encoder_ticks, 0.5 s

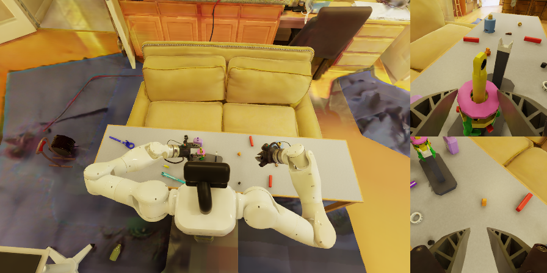R joints 53 29 -46 -124 17 49 71, 334 -285 396, 35 43 -83, 78 -63 0, 21. L joints 32 -17 5 -108 -54 -4 -25, 380 54 323, 27 -83 -49, -95 -31 1, 50. Camera -164 -8 1500, 49 3 -87, 6 -100 0
2649,2381,1519,639,2242,2609,2850,21,2410,1852,2101,820,1431,1997,1761,50

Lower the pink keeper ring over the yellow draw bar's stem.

2649,2381,1519,639,2242,2609,2850,22,2416,1844,2106,833,1436,1986,1763,7
